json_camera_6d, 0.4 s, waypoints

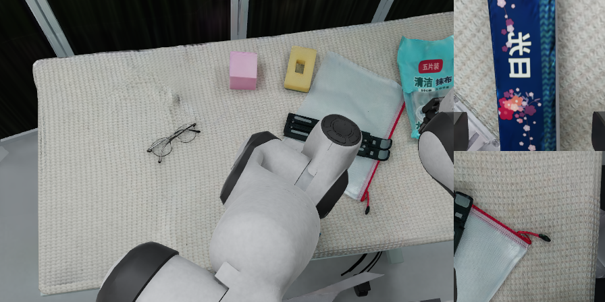R 385 3 950, 1 38 92, 12 92 -38, 85. L 150 128 1097, -11 50 86, 57 -68 46, 72. Camera 1180, 0 -36 -93
{"right": {"position": [0.385, 0.003, 0.950], "rotation": [0.993, -0.114, 0.035, 0.119, 0.916, -0.382], "gripper": 0.085}, "left": {"position": [0.150, 0.128, 1.097], "rotation": [-0.813, -0.543, 0.212, 0.573, -0.676, 0.463], "gripper": 0.072}}

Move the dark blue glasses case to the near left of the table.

{"right": {"position": [0.385, 0.003, 0.950], "rotation": [0.993, -0.114, 0.035, 0.119, 0.916, -0.383], "gripper": 0.085}, "left": {"position": [0.161, 0.141, 1.094], "rotation": [-0.833, -0.517, 0.196, 0.537, -0.674, 0.507], "gripper": 0.072}}
